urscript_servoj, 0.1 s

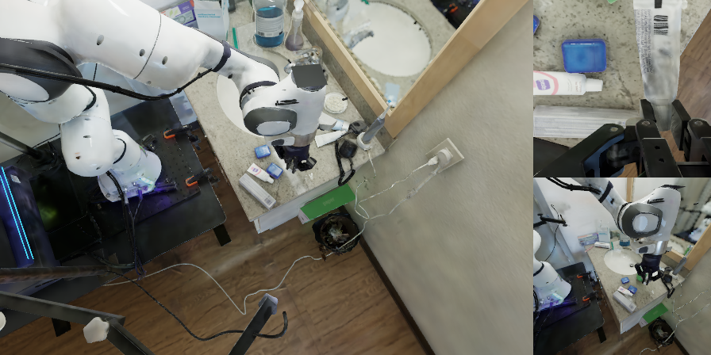R joints -13 6 -17 -128 -15 132 134, 443 -292 143, -10 -16 -98, 44 -89 10, 18. Camera 240 -510 957, 14 26 -95, 88 -47 0
servoj([-0.2272, 0.0969, -0.2883, -2.2409, -0.2538, 2.3107, 2.3361])
rq_move(204)

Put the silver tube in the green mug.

servoj([-0.1402, 0.1445, -0.2413, -2.0975, -0.4315, 2.0517, 2.4552])
rq_move(254)
